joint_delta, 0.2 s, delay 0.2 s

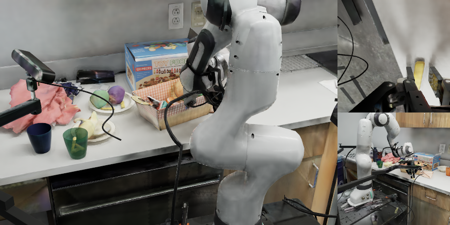R joints -23 8 12 -138 -33 139 119, 468 -145 219, -8 -29 -95, 97 -24 -1, 26. Camera -766 389 1016, 84 -23 -49, -26 -97 0

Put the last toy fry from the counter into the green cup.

R501506498499494505513501
